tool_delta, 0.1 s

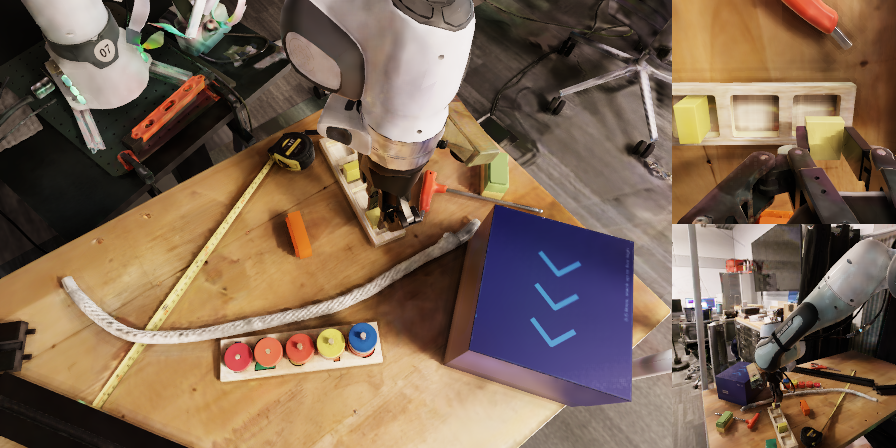R 64 552 298, -2 100 -1, 40 0 -92, 26. Camera 602, 0 89 45, 100 0 0

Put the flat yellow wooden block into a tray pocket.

R500497506500500503474
